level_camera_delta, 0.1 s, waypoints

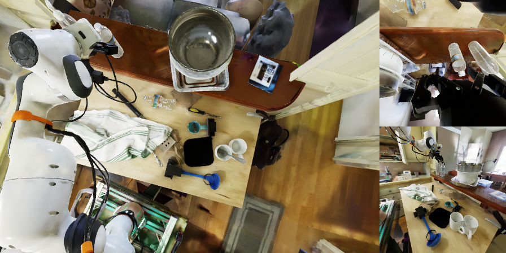R -333 622 392, 6 82 56, -97 -8 22, 87. Camera 989, 0 99 12, 100 0 0

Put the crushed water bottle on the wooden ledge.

R550580420498555522499
